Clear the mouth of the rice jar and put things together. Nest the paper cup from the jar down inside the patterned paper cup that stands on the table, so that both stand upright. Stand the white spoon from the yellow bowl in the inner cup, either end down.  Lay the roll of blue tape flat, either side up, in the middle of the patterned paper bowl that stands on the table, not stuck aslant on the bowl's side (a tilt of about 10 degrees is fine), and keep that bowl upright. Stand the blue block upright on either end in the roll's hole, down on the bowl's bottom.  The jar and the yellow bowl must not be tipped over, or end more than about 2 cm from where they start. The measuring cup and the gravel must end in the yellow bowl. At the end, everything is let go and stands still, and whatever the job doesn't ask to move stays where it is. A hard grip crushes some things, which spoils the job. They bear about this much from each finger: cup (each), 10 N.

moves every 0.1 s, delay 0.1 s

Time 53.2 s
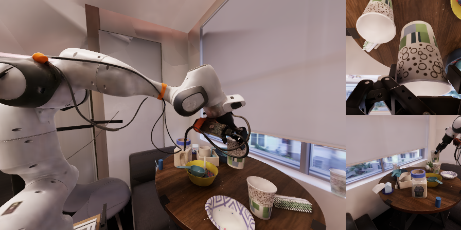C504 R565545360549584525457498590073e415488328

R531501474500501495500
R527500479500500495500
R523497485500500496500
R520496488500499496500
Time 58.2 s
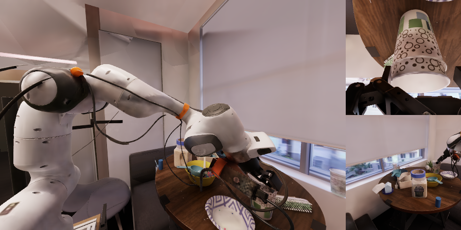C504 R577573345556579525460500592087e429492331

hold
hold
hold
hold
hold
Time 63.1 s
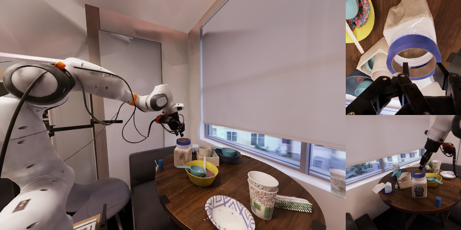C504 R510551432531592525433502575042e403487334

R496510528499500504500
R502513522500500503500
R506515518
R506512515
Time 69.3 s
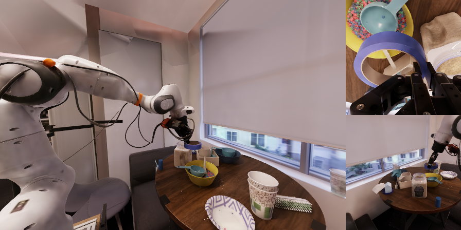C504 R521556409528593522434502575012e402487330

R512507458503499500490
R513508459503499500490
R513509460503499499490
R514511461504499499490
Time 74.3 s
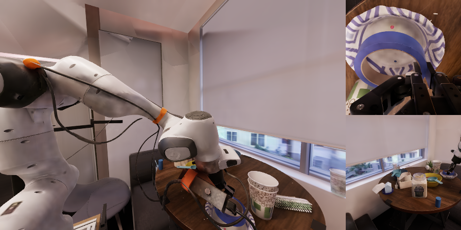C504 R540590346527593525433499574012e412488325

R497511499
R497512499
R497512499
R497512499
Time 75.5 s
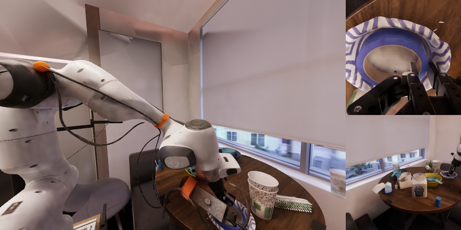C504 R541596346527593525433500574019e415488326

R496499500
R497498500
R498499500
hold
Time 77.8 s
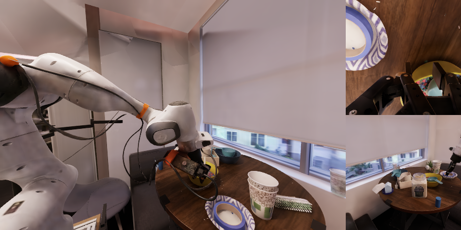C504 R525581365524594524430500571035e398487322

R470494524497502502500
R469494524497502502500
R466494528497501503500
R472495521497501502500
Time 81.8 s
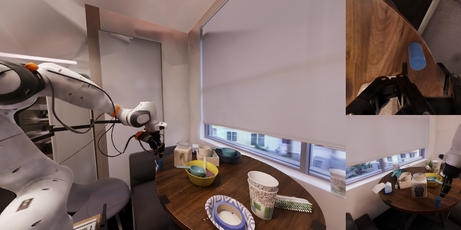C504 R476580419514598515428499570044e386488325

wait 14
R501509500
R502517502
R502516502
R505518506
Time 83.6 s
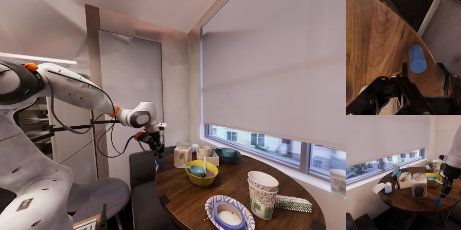C504 R475581418513598514428500570044e386488325

R507519508
R508519509
R508517509
R508515509
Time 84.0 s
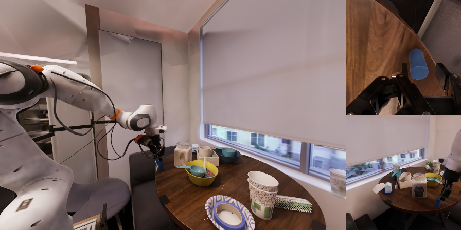C504 R475585418513598514428500570044e388488326

R508513509
R508513508
R507513508
R507513508
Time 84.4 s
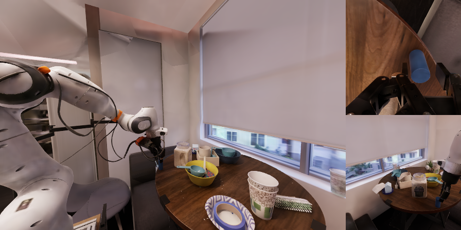C504 R476588419513598514428499569044e390487327

R507511507
R506508507
R506506506
R505504506
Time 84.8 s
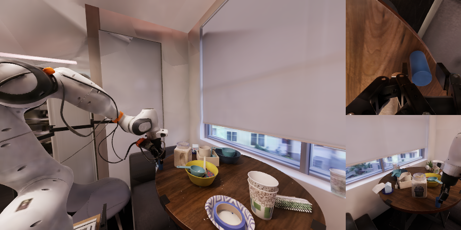C504 R477590420513598514428499569044e391487328

R505504506
R505503506
R504504505
R503503504
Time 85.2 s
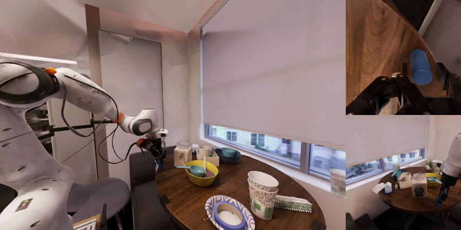C504 R477591420514598515427500569044e392487329

R502502502
R501500501
hold
R500498501
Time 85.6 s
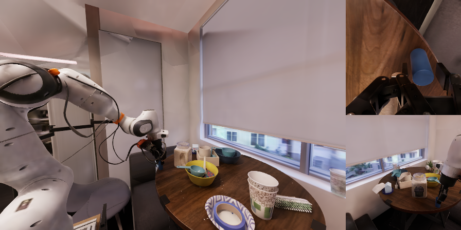C504 R478592421514598515428500569044e393487329

R500497501
R500498501
R500498501
hold
hold
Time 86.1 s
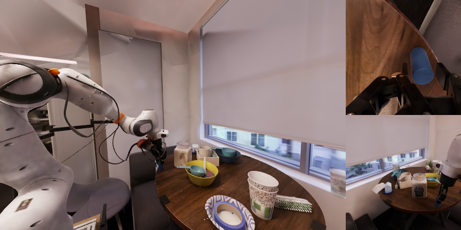C504 R478592421514598515428500569044e393487329

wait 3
R499500499499500500460
R499500499499500500460
R499500499499500500460
R499500499500500500469
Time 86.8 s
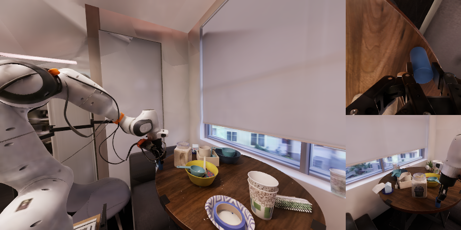C504 R478591421515598515428500569030e393487329

R499500499500500500471
R499500499500500500471
R499500499500500500471
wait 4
R501487495
R503475491
R510473479500498500490
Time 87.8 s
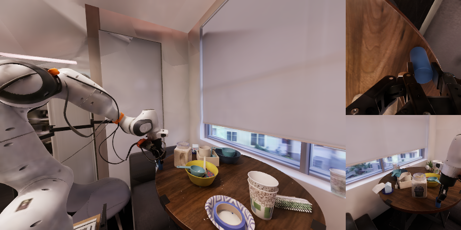C504 R478591421514598514428500570029e392487329

R517475468501497500490
R521482459501496500490
R516490468501496501490
R514494467501495501490
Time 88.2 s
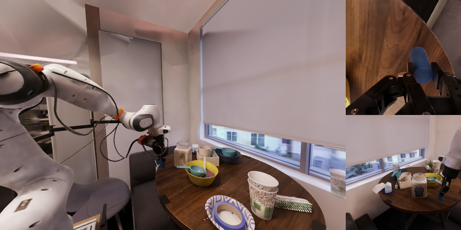C504 R483584413515598514428501569029e389488325

R513496466501495501490
R516496460502494500490
R512496468502495500490
R513496466502495500490
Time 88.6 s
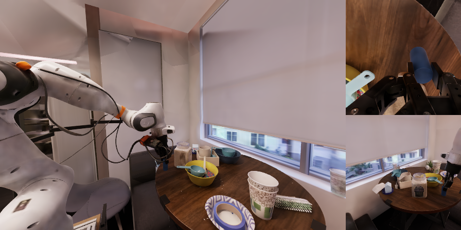C504 R488582403514598514426501567029e387488323

R513495465502495500490
R516495460501494500490
R512496468501495500490
R514496466501495499490
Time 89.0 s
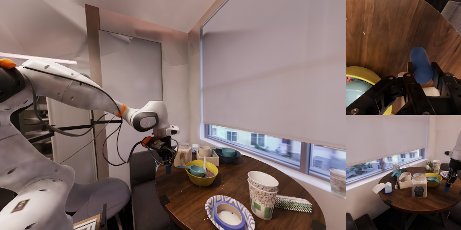C504 R493580392513598515424500565029e386489321

R515496465501494499490
R518496459501494499490
R514497467501495500490
R517497467501495500490
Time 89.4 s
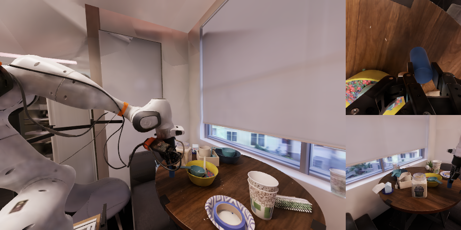C504 R498579382513598516422500563029e385489319

R520496468500494500490
R525495464500494499490
R522495472500495499490
R526497473501495500490
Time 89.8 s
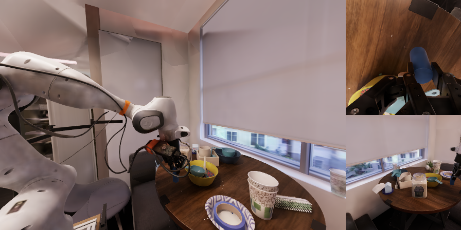C504 R502578372513598516421500561029e385489318

R530498473500495500490
R536499469500494501490
R531501476500495501490
R535502476500495501490
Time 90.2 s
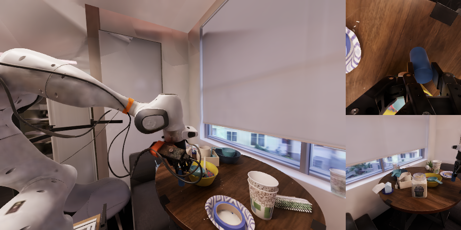C504 R509576363513598517419500559029e388489317

R538502477499495501490
R543502475500495500490
R536502480500496501490
R538503480500496501490
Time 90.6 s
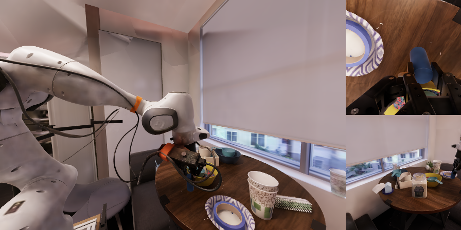C504 R517576356512598517418501557029e394488319

R540503480500496501490
R545502478501496501490
R537502483501496501490
R538503484502496501490
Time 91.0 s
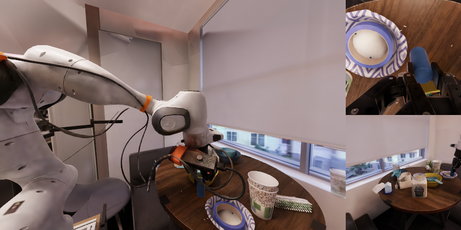C504 R526576348512598516417501556029e402487321

R537503486502496501490
R537502486502496500490
R535502487502496500490
R529502491502497500490
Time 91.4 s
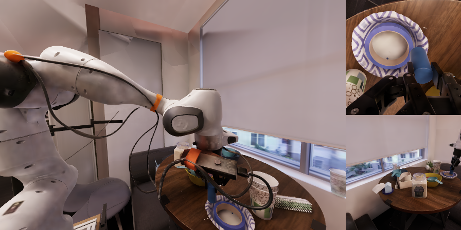C504 R535576342511598515416501554029e409487323

R525502493502497500490
R522502496502497500490
R520502497503497500490
R518502497503497500490
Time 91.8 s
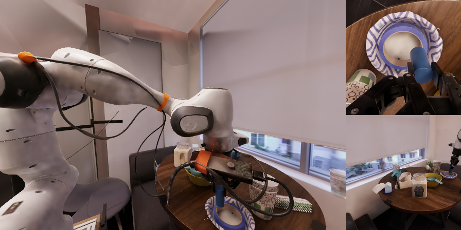C504 R540576339511598515415501553029e414488325

R517502497503498500490
R517502497502498500490
R517501497502498500490
R515501499502498500490
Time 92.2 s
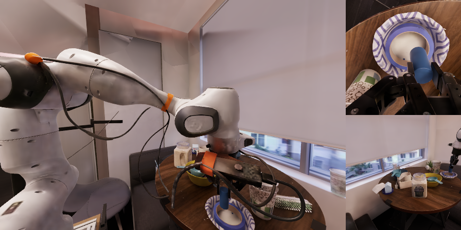C504 R542577337511598515415501553029e417488325

R513502501503498500490
R510502502503498500490
R509502503503498500490
R508502503502498499490
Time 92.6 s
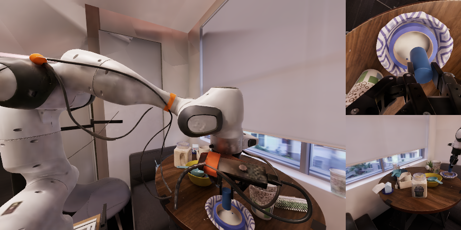C504 R544577337510598515415500553029e419489326

R508501503502498499490
R507502502
R506501501
R504501501
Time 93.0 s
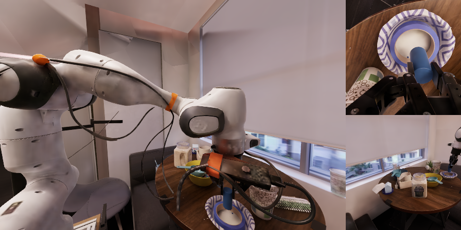C504 R545577337510598517414500552029e420489326

R502500501
hold
R499499502
hold
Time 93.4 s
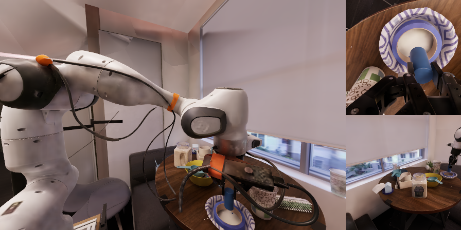C504 R546577337510598517414500551029e421489327

hold
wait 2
R499509500
R499519500
R499519500
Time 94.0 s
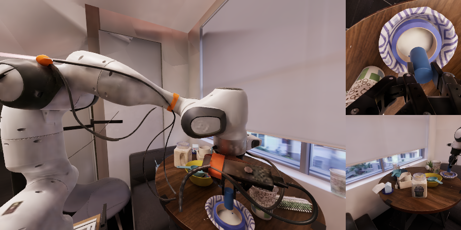C504 R546577337510598517414500551029e421489327

R499524500
R500525500
R500524501
R500520500
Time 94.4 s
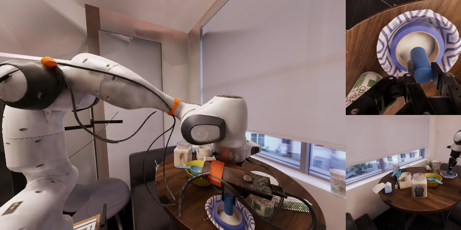C504 R546583337510598517414500552029e422490327

R500517500
R500515500
R499514500
R499514500
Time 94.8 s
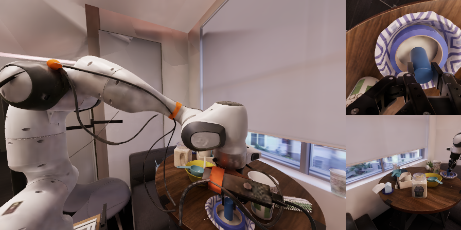C504 R546587337510598517414500552029e424490328

R499515500
R499514500
R499511500
R499508500
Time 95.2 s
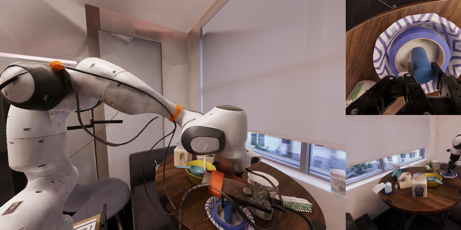C504 R546590337510598517414500552029e425490328

R499506500
R499505500
R499504500
R499503500
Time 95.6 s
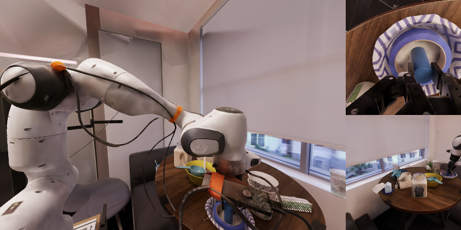C504 R546591337510598517414500551029e425490328

R499503500
R499503500
R499503500
R499503500
R499502500
R499502500500500500514
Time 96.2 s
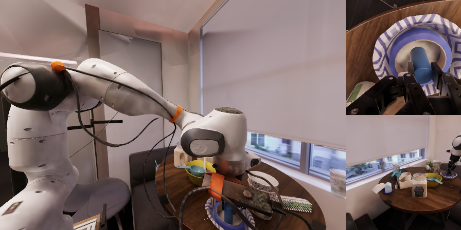C504 R546591337511598517414500551029e425490328

R499502500500500500505
R499502500500500500505
hold
hold
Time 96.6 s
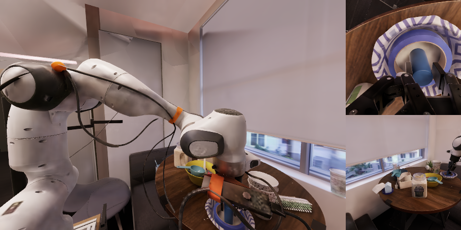C504 R546592337511598517414500551034e425490328

R501497501
R501497500
R501497500
R501497500
R501497500
R501497500
R500498500500500500508
R500499500500500501508
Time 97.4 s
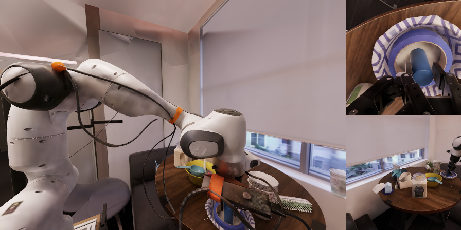C504 R546592337511598517414501551035e425490328

R499500500500500501506
hold
hold
hold
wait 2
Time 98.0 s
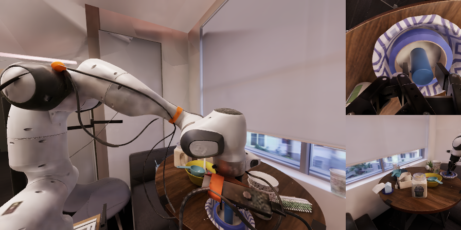C504 R546591337511598517414500551042e425490328

hold
hold
hold
hold
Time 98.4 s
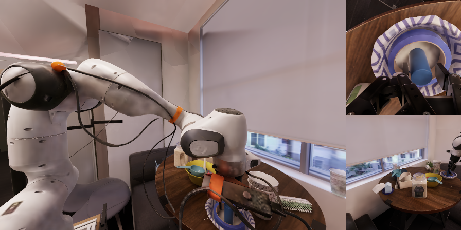C504 R546591337510598518414500551042e425490328

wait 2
R501487500500500500495
R500473500500500500495
R500462512499499500500
R499456524498498500500
R498466536496497501500
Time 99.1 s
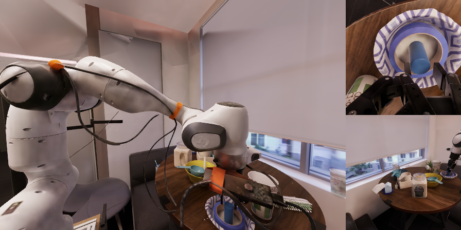C504 R547585339510598519413499550037e424490328

R497479543494496501500
R498492546493496502500
R499499532494497502500
R501501530493498502493
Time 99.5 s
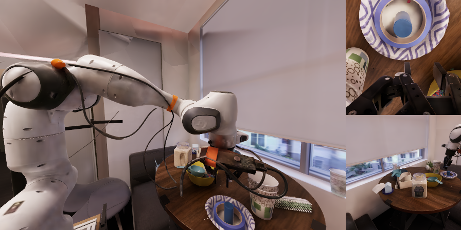C504 R546577353508598517411499545037e423490330

R503502531493498501493
R504501537492497501495
R504501529493498501500
R504500531493498501500
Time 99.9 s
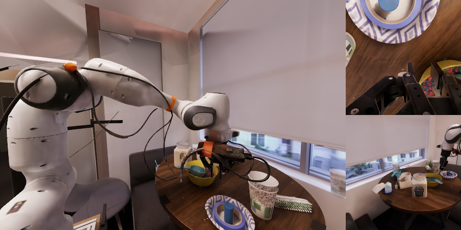C504 R545577364505599514409499542030e425490333

R505500533493497501500
R505499538493497501500
R506499529494498500500
R506500532493498500494
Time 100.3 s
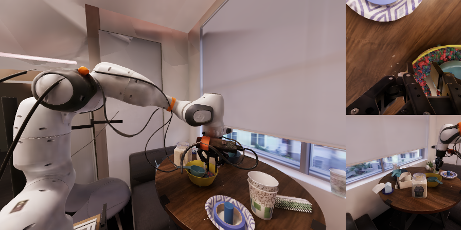C504 R545577375503599511408499538030e428492336

R506500533493497501494
R506499539492497501500
R507499531493498500500
R508500532493498500500
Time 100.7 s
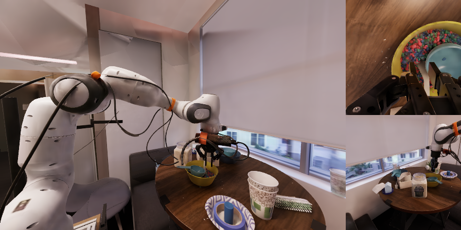C504 R544576386501600508406498535024e431493340

R508500529494498500500
R508499528494498499500
R508499526494499499500
R507499521494499499500
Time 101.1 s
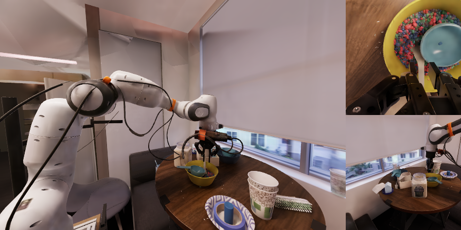C504 R545576395499600506405498531024e435496344

R506500517494500499500
R507500514495500499500
R507500512495500498500
R506500510496500498500
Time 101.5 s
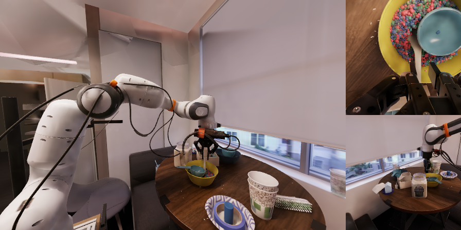C504 R545576401498600504405497530024e437498347

R506500510496501498500
R505500509496501498500
R505500510496501498500
R504500507496501498500
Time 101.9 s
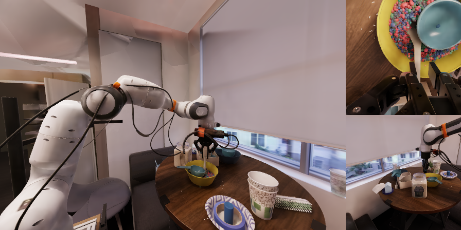C504 R545576404498600503404497529024e439499349

R504500504496501498500
R504500501496501498500
R504500500496501498500
R504500500496501498500
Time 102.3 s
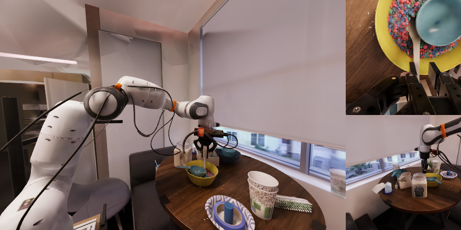C504 R545576405498600503404497529024e439499350

R504500501497501498500
R503500501
hold
R501500498
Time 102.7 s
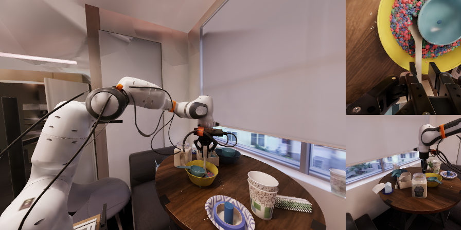C504 R546576406500600500405500530024e440500351

R501500498
hold
hold
hold
